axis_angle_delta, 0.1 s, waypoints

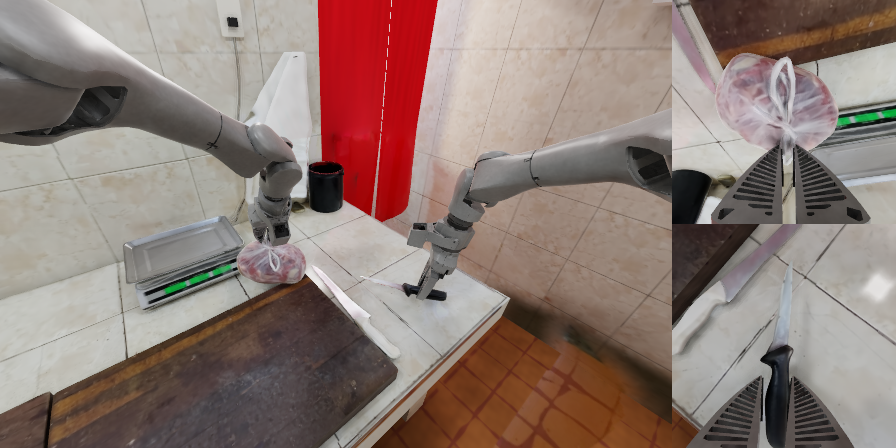R 605 -218 67, 5 17 -98, 96 -29 0, 34. L 707 236 177, 45 31 -84, -45 89 8, 14. Base. Camera 54 28 643, 84 0 -54, 0 -100 0

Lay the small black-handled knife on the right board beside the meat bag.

right position: 0.0 0.0 0.0; rotation: -0.67 -0.56 -0.49 0.3; gripper: 0.0
left position: -1.4 -0.3 0.2; rotation: 0.03 0.12 -0.99 2.6; gripper: 0.0
base: 0.0 0.0 -0.1
